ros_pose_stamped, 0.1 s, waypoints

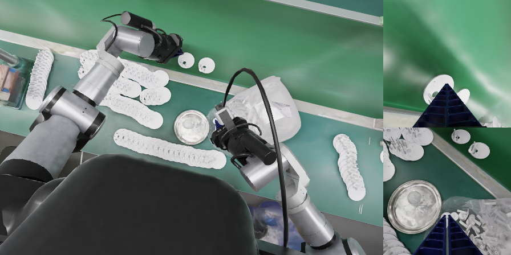R 307 -100 91, 45 49 -74, 73 -68 0, 5. L 550 89 28, 42 -37 -83, 61 -56 56, 0. Camera 160 -41 859, 13 3 -99, 23 -97 0
right_pose: {position: {x: 0.3070, y: -0.0996, z: 0.0905}, orientation: {x: -0.856, y: -0.373, z: -0.327, w: 0.144}}
right_gripper: {position: 0.0053}
left_pose: {position: {x: 0.5500, y: 0.0890, z: 0.0276}, orientation: {x: 0.875, y: 0.384, z: 0.123, w: 0.267}}
left_gripper: {position: 0.0000}

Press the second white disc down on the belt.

right_pose: {position: {x: 0.3596, y: -0.0575, z: 0.0916}, orientation: {x: -0.859, y: -0.364, z: -0.332, w: 0.142}}
right_gripper: {position: 0.0000}
left_pose: {position: {x: 0.5488, y: 0.0883, z: 0.0153}, orientation: {x: 0.875, y: 0.386, z: 0.121, w: 0.267}}
